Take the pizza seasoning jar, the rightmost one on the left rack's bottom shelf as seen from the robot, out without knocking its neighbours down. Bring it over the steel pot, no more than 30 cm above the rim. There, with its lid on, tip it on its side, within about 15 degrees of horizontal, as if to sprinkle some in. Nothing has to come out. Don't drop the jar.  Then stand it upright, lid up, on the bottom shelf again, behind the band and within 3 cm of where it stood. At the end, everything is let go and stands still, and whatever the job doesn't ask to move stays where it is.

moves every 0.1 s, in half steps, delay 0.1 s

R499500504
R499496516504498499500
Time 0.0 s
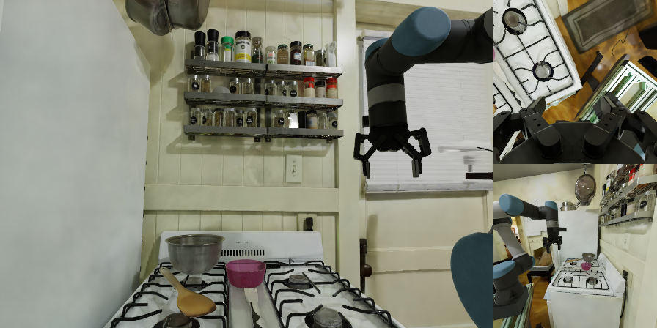C495 R581497387500600497594499466085

R494492538510496500500
R489486561516492499500
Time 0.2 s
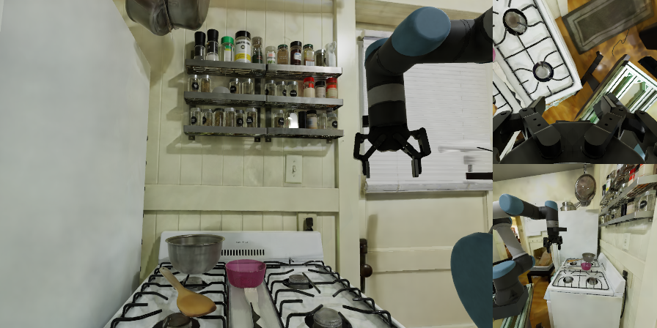C495 R580496388500600498594499466085

R484478588525488499500
R478470614531484498500
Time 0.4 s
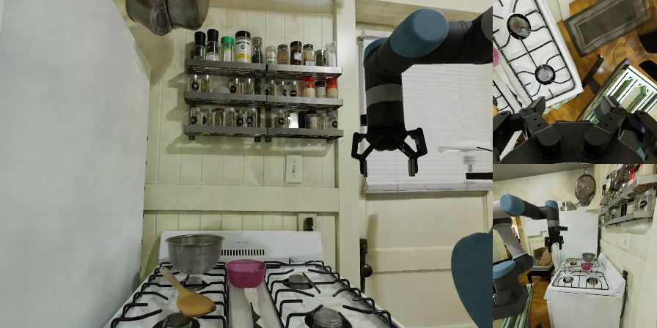C495 R580495392500600502595500467085

R469460637540480496500
R461452657546478497500
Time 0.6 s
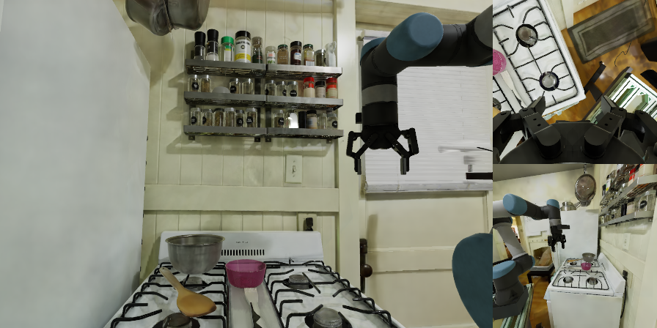C495 R578493400501600509596502471085

R451442674552476497500
R439432685556474495500
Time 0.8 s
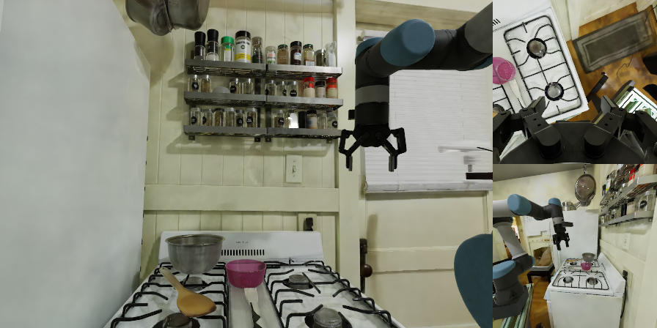C495 R576490409501598519597504476085

R427422693562472497500
R415414699566470497500
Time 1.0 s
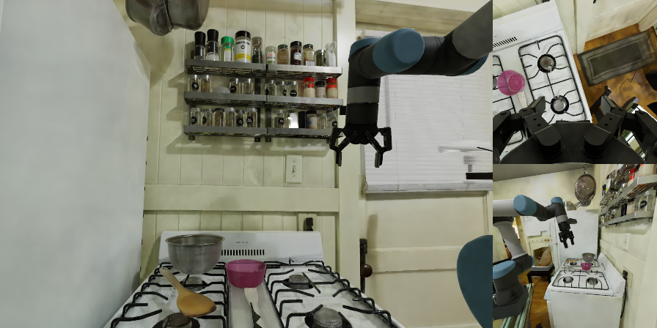C495 R572486421500595531598506482085

R403406698568470498500
R392398694572470499500
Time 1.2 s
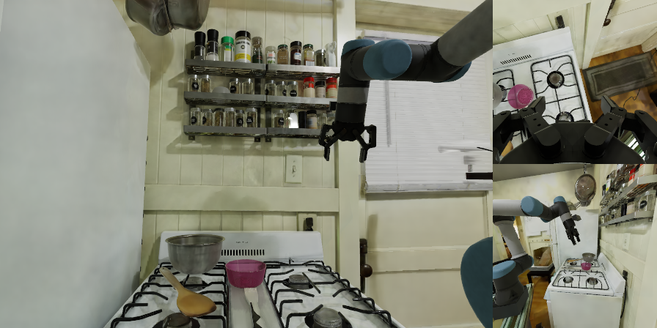C495 R567481433498590544599508489085

R382392684574470499500
R374388672574470499500
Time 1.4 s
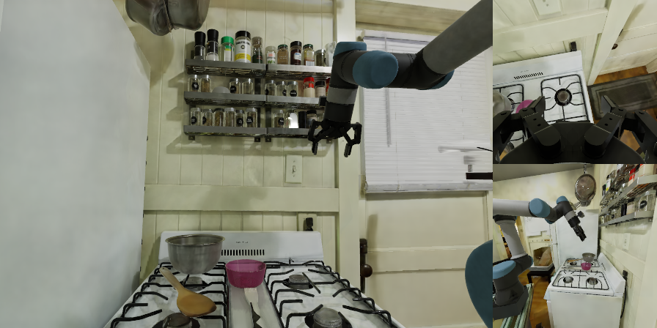C495 R561474445495582557600509496085

R367386658576472500500
R362386641575472501500
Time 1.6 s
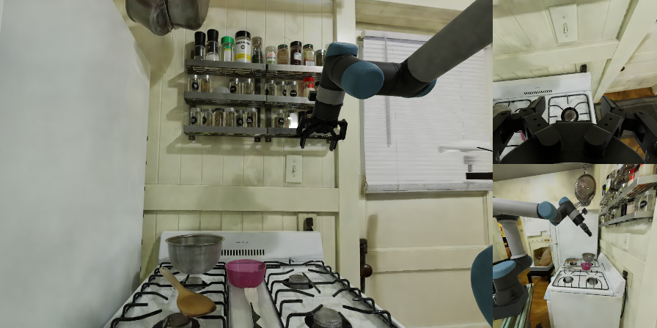C495 R553467456491572568600509504085

R360388622575474501500
R360392602573476503500
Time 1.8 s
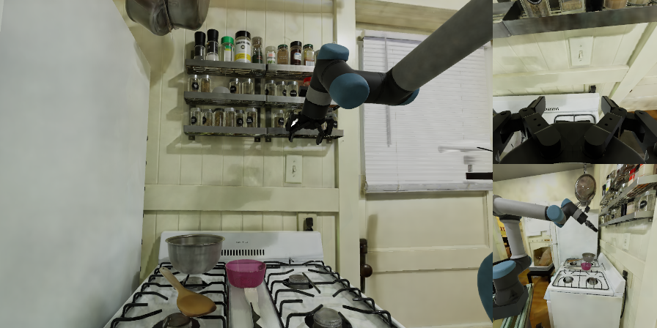C495 R545460464486560578599508511085

R364398582571478505500
R368404564566480506500
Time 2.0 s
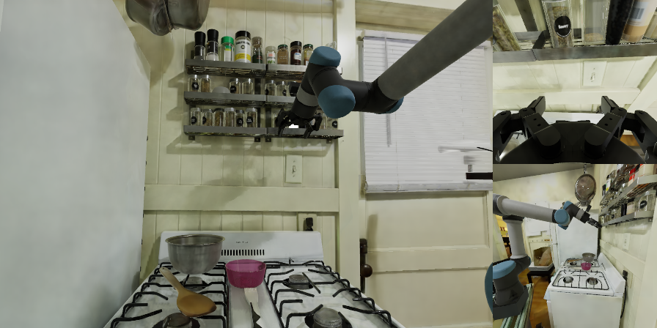C495 R536453470482548586598506517085

R376414548564480507500
R385424531560482506500
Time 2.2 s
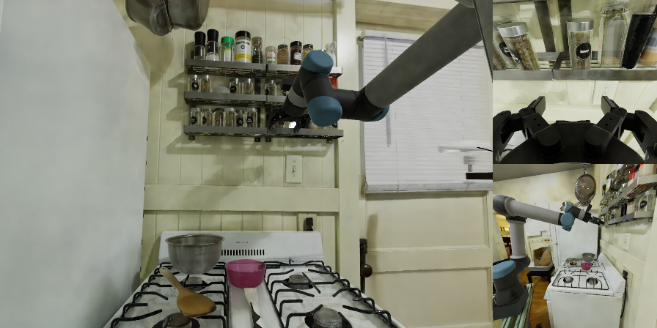C495 R529447474477535591597505522085

R396434519554484507500
R408444509550488506500
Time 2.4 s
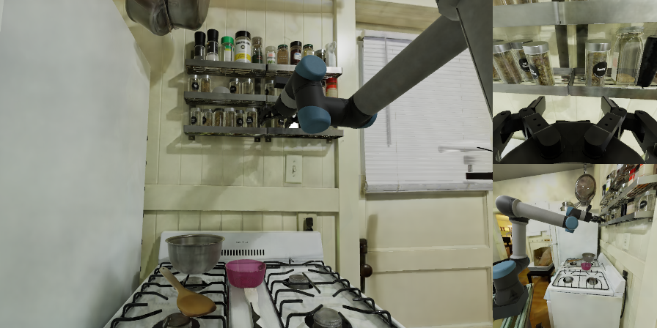C495 R522442476473523594596503527085

R420454502542490507500
R433464496536492505500
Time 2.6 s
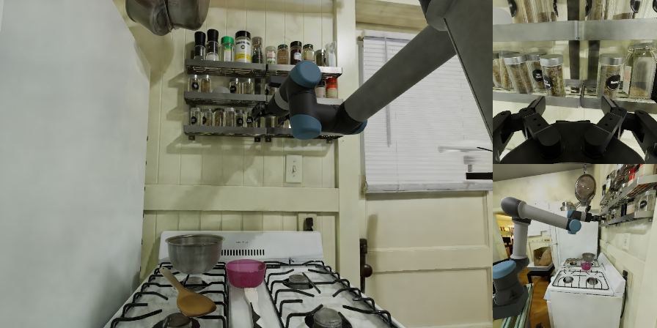C495 R516439476471513595596502529085

R448474495527494506500
R462484494520496504500
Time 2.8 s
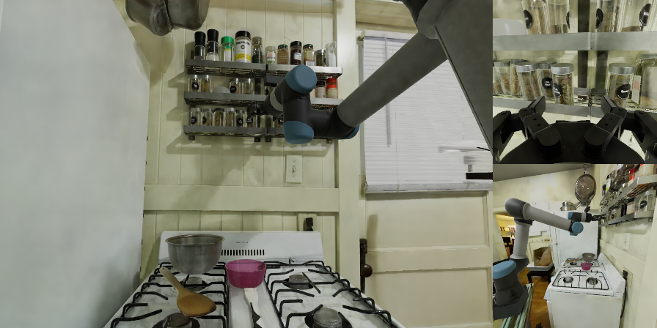C495 R513436476469505595595501531085

R476492497512496502500
R486498499506498501500
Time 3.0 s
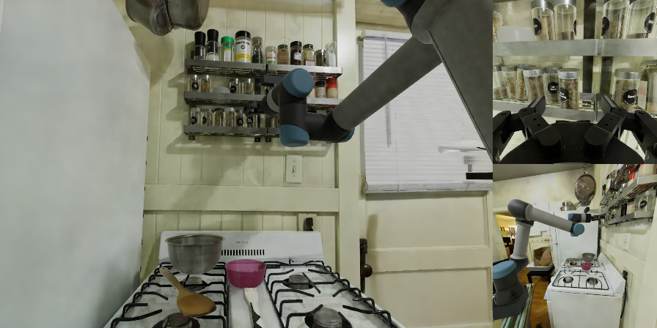C495 R511435476468501595595500532085

R492502500
R494504501
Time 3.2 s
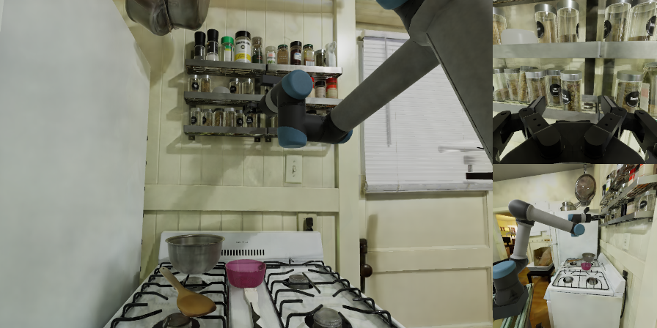C495 R510435476468500595595500532085

R496504501
R496504499
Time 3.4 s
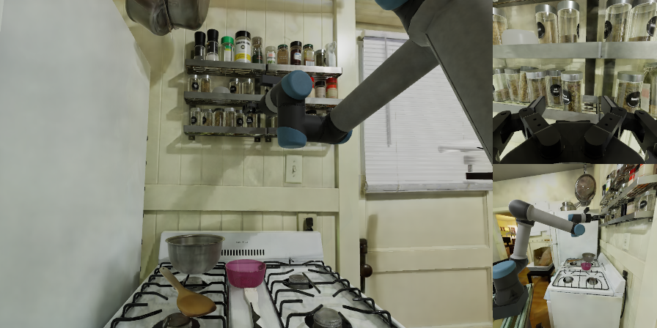C495 R510435476468500595595500532085

R498504500
hold
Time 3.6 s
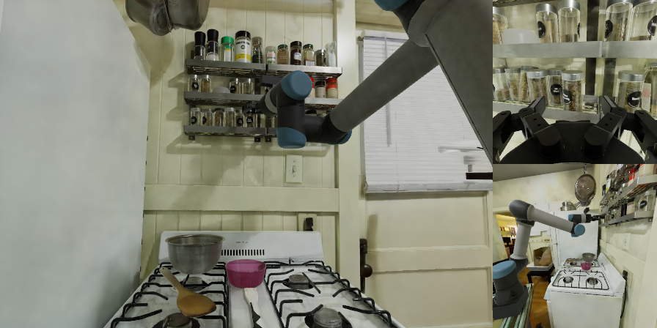C495 R510435476468500595595500532085

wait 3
R498500512500498500477
R493500523500498500477
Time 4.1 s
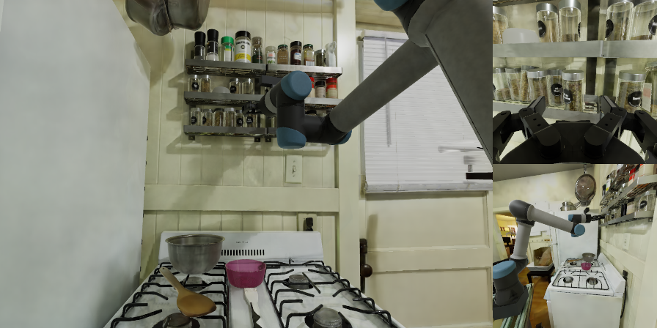C495 R509435476468500595595500532085

R489498534500496500477
R489498541
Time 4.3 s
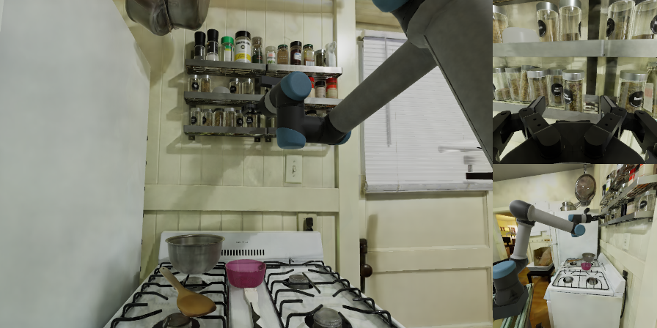C495 R509435477467500594594500533074

R489496545500496500489
R489496545
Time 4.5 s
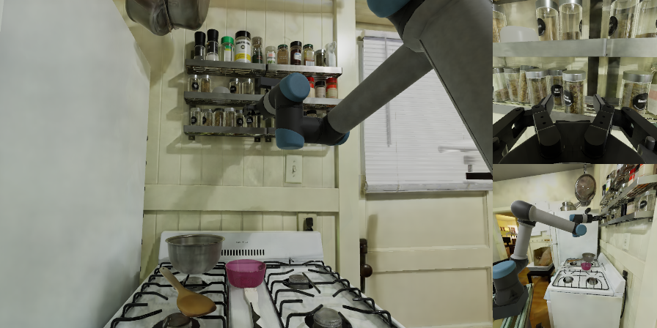C495 R508435479466500594594500534062

R489498545
R489498543
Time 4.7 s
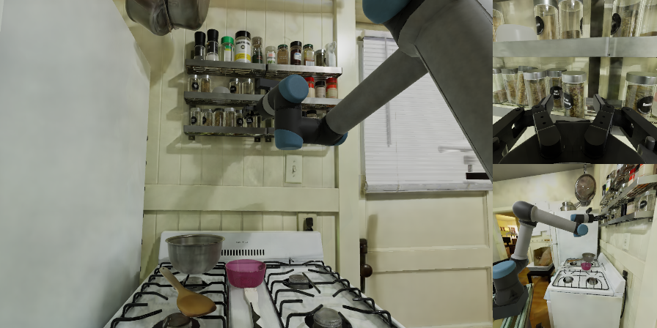C495 R507435482465500594594500535062

R489498541
R490498537
